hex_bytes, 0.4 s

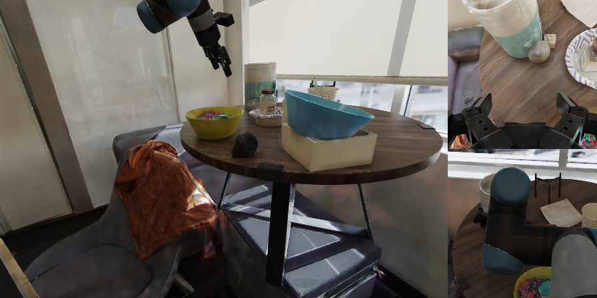R -7 27 822, 30 86 42, 46 25 -85, 85. Camera 204, -2 37 93, 100 5 0

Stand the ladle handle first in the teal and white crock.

84C823A5F86389F78A002
